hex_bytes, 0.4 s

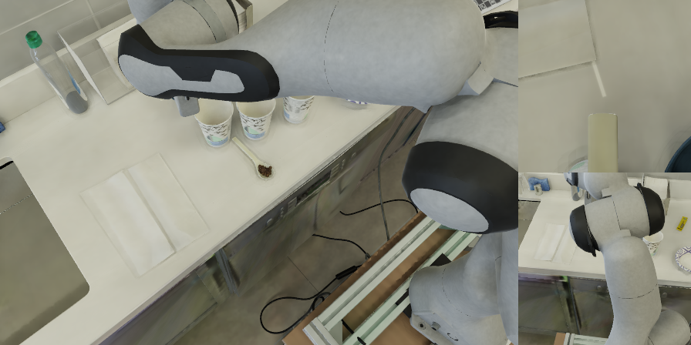R -157 589 481, -4 100 -1, -37 -1 93, 10. Camera 780, 1 89 45, 100 -1 0

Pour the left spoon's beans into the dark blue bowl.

8AF92D8BC85C8D44B3EAF
